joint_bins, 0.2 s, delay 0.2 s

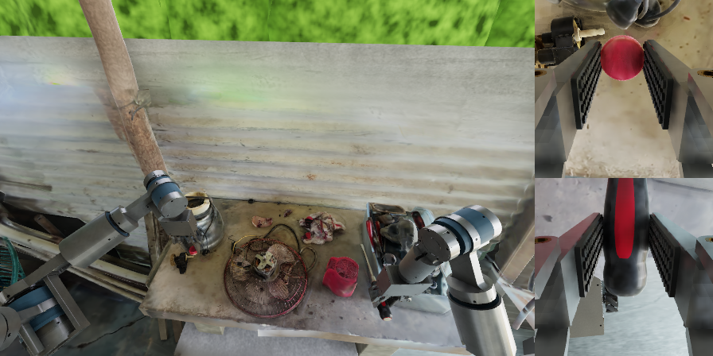R joints 125 -74 -105 -115 20 137 22, 328 -318 134, 15 -12 -98, -3 -99 11, 30. L joints -125 -81 140 -91 -25 101 -50, 522 255 98, 16 0 -99, 0 -100 0, 28. Torso joints 276. Base. Camera 51 0 799, 78 0 -63, 0 -100 0

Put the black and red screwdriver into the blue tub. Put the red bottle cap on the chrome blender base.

154 144 139 140 155 137 129 0 116 126 124 127 124 136 128 0 128 128 128 128
